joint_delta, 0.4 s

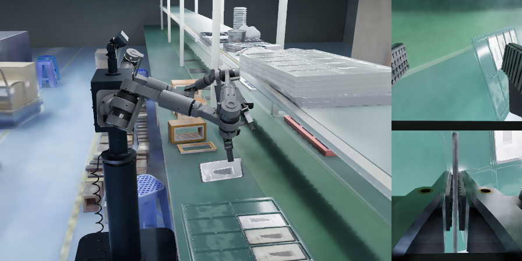R joints -25 55 57 -111 75 124 82, 414 -307 194, 14 -17 -98, -18 -97 14, 4. L joints 20 87 -61 -75 -64 67 -47, 583 -11 216, 25 -75 -62, -33 -67 67, 79. Camera 87 -1704 829, 13 93 -34, 99 -13 0

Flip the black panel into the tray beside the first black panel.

R540604295683315570325496 L520485548568602439540502
